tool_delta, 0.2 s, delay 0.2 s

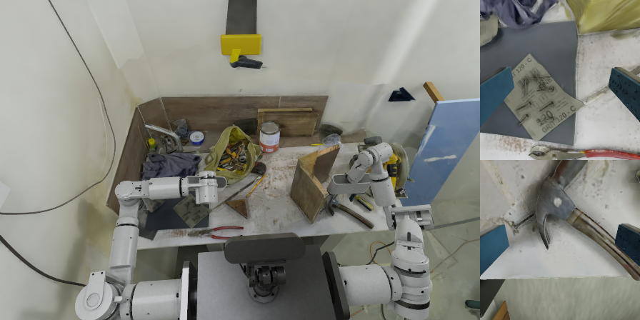R 437 1111 537, 0 100 -2, 100 0 5, 94. L -181 1071 574, -18 93 33, 98 17 6, 86. Camera 1203, -1 83 56, 100 2 0

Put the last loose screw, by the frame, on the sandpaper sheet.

L500498501500500500508
